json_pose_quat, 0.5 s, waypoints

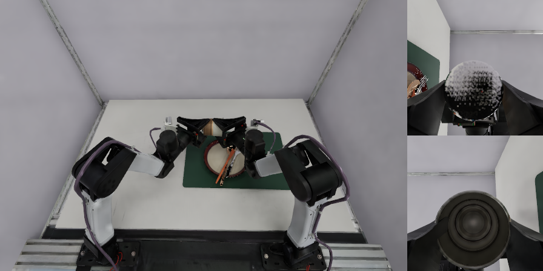R 433 -64 164, 85 53 -2, -2 -1 -100, 72. L 434 -17 164, 85 -53 -1, 0 -1 100, 69. Camera -114 -34 796, 62 3 -78, 2 -100 -2
{"right": {"position": [0.433, -0.064, 0.164], "rotation": [0.611, -0.625, 0.347, -0.339], "gripper": 0.072}, "left": {"position": [0.434, -0.017, 0.164], "rotation": [0.615, 0.620, 0.345, 0.344], "gripper": 0.069}}

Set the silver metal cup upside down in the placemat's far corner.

{"right": {"rotation": [0.610, -0.626, 0.348, -0.339], "gripper": 0.087}, "left": {"position": [0.434, -0.017, 0.163], "rotation": [0.616, 0.621, 0.344, 0.341], "gripper": 0.052}}
